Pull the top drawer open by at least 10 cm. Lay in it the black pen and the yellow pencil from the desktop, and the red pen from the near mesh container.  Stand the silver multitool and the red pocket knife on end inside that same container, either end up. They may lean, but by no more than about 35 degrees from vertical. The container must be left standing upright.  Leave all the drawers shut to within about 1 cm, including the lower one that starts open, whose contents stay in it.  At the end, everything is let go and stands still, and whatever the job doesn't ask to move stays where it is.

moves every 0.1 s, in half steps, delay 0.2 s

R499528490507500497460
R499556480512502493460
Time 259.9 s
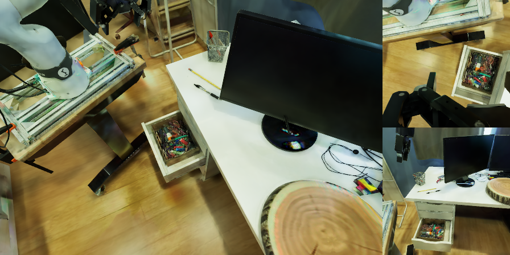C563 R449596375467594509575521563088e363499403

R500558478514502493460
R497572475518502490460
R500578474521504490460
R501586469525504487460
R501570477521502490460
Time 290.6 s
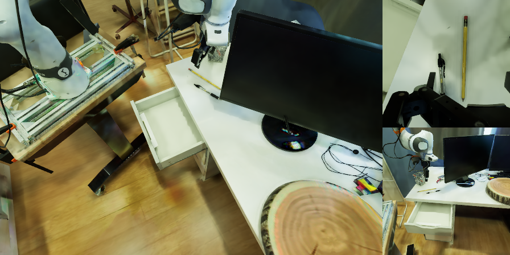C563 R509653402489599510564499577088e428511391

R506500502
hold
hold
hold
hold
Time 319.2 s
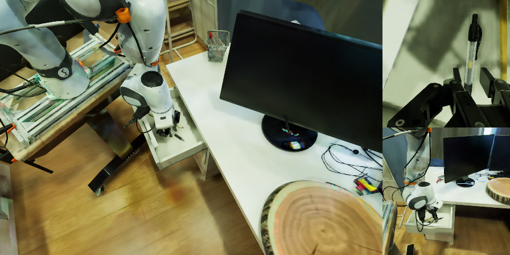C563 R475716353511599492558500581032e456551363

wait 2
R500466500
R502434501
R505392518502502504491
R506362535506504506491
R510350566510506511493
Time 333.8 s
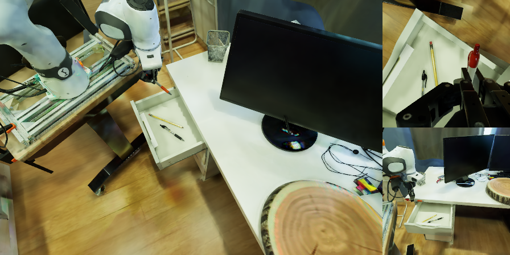C563 R458670390494600507549497587010e417503383

R535586468495490497490
R533592471495490497490
R533596471496490495490
R535604468494490494490
R530590472496492495490
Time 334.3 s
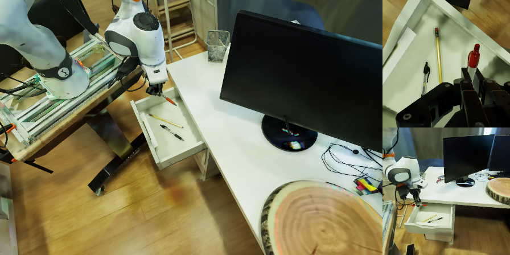C563 R463682383497600503545499589010e433514381

R523598479497494498490
R520598487
R518596490
R515580491
R515572491
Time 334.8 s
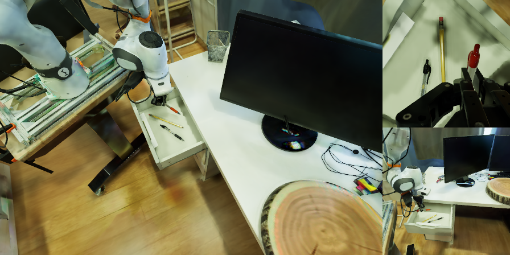C563 R465696380499600501542500591010e446527379

R513564491
R514556493
R512548493
R512542493
R509538494
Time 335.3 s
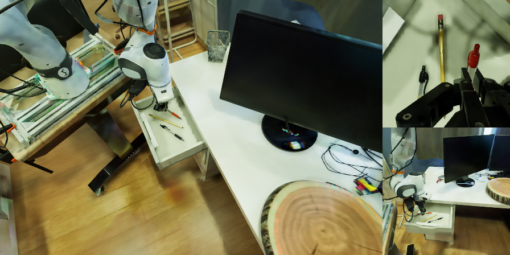C563 R466706380499600500542500591010e452538378

R509536494
R509536494
R509536494
R507536493
R507532493
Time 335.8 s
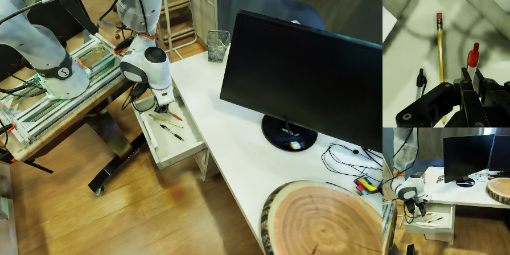C563 R466710380499600500542500591010e454542377

R507526493
R507522493
R507518493
R505518492
R504516493
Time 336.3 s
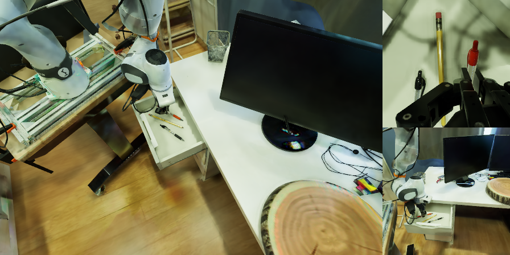C563 R466712380499600500542500591010e455544377

R502512497500498500514
R501508498500500500514
R500502500500500500514
R502498501500500500505
R502494501
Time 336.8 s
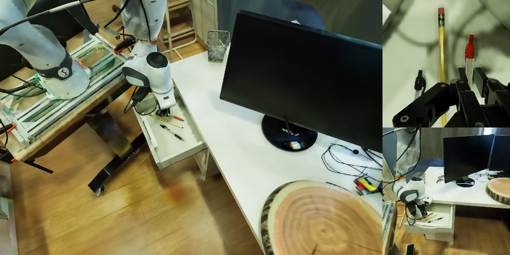C563 R467715379499600500541500591021e456547376

R500494500
R499494502
R499494502
R499494502
R499494502
R499494502
R499494502
R499494502
R499494502
R497494501
R494496501
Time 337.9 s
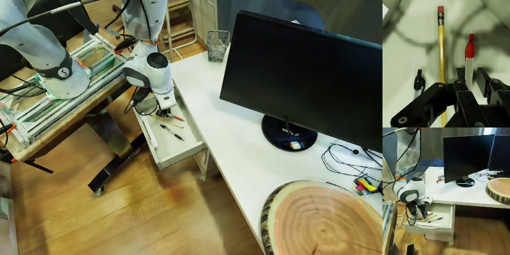C563 R467715379499600500541500591023e456547376

R494496501
R494498501
hold
hold
hold
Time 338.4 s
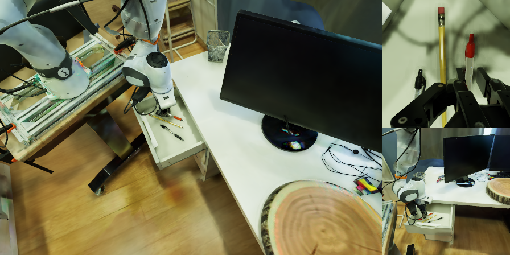C563 R467714379499600500541500591023e456546376

hold
R502468501
R502436501
R498392496501498498500
R493358493
R469358459503486495476
R448370429505474492476
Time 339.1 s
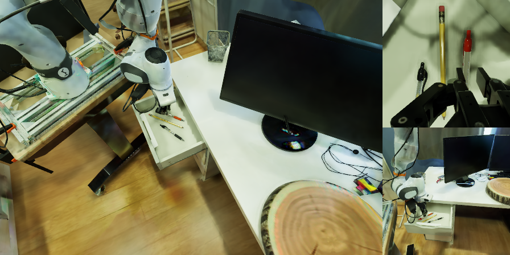C563 R468707378500600500540500592023e452539375

R433406407505470492479
R432436399506470490489
R442456406506472487500
R464472437505480489500
R469482440503478488500
